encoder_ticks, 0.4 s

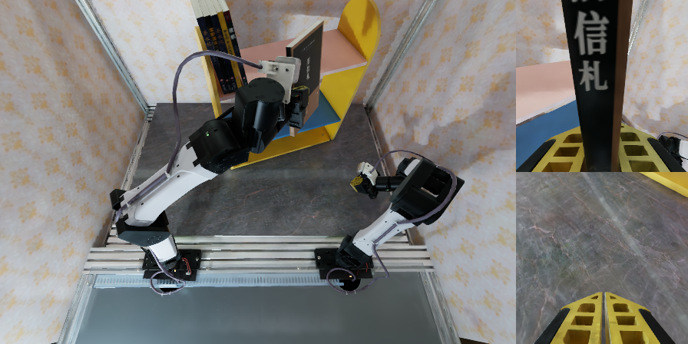R joints -42 106 61 -60 -46 -111, 274 -386 52, 33 66 -68, 89 -46 -1, 0. L joints -60 101 128 -35 -31 -18, 287 -91 509, 83 -54 -12, -50 -83 24, 12. Camera -112 1 854, 48 0 -87, -1 -100 0
1572,3260,2743,1365,1527,786,0,1362,3202,3510,1652,1700,1841,12

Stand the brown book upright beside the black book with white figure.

1572,3260,2743,1365,1527,786,0,1391,3249,3639,1683,1613,2009,0
